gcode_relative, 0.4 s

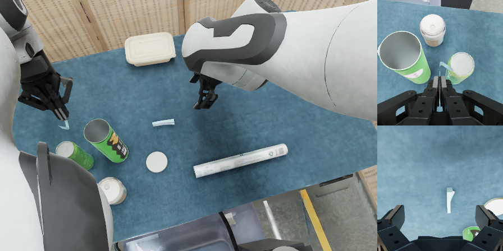R 530 -87 145, 3 41 -91, -100 7 0, 85. L 486 263 235, -49 -10 -87, -21 98 0, 2. Camera 165 -6 776, 39 -6 -92, -18 -98 -1

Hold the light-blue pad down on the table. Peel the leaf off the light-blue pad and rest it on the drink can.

T1 G91 G1 X0.3 Y0.2 Z-0.4 A0.0 B0.0 C0.0 S85.0
T2 G91 G1 X-6.4 Y11.1 Z-12.0 A-0.1 B-0.1 C-0.9 S0.0
